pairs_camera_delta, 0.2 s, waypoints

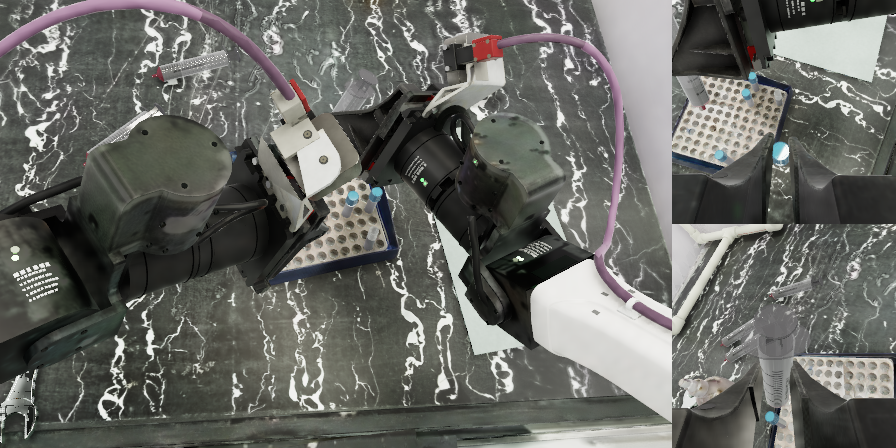R 10 -108 606, -56 -72 40, 70 -15 70, 21. L -18 -4 525, 73 -23 65, 51 82 -28, 14. Camera 703, 14 -40 -90

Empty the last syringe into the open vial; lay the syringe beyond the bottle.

R: position x=-41 y=-26 z=+28 rotation rx=-23.3 ry=-8.5 rz=+5.5 grip=-21 | L: grip=-14
